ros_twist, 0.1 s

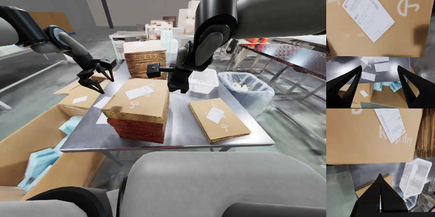R 390 25 271, 37 22 -90, 93 -5 37, 0. L 436 323 266, 7 -25 -97, -98 14 -11, 88. Base. Camera 63 61 499, 69 0 -72, 0 -100 0

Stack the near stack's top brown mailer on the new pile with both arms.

right_twist: {linear: {x: 0.000, y: 0.000, z: 0.000}, angular: {x: 0.00, y: 0.00, z: 0.00}}
right_gripper: {position: 0.000}
left_twist: {linear: {x: -0.001, y: 0.004, z: 0.000}, angular: {x: 0.00, y: 0.00, z: 0.00}}
left_gripper: {position: 0.089}
cmd_vel: {linear: {x: 0.000, y: 0.000}, angular: {z: 0.00}}
